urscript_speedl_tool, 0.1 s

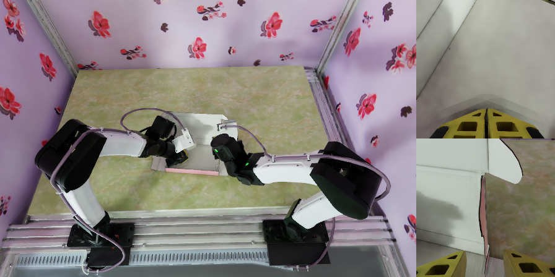R 46 735 481, -16 47 87, 99 2 17, 28. L -91 833 462, 54 81 23, 37 1 -93, 0. Camera 848, -1 84 54, 100 1 0

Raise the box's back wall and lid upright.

speedl(in_tool([-0.105, 0.006, 0.034, -0.22, 0.53, -0.03]), a=5) # right
rq_move(176) # right
speedl(in_tool([0.000, 0.000, 0.000, 0.00, 0.00, 0.00]), a=5) # left
rq_move(255) # left
